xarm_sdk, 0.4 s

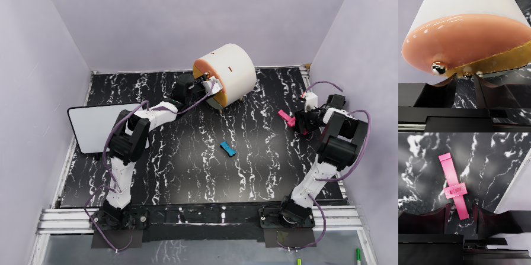R 399 -445 19, 57 26 -78, 40 -92 -1, 54. L 529 -18 144, 71 -65 -28, -65 -45 -61, 43. Camera -187 11 955, 51 0 -86, -1 -100 -1
right.set_servo_cartesian([398.9, -444.8, 18.6, -178.9, -39.1, 22.7])
right.set_gripper_position(524)
left.set_servo_cartesian([529.4, -17.9, 143.9, -114.5, -47.9, -113.8])
left.set_gripper_position(421)

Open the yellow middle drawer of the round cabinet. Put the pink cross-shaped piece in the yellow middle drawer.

right.set_gripper_position(478)
left.set_servo_cartesian([529.9, -17.3, 143.1, -114.8, -48.4, -113.4])
left.set_gripper_position(379)
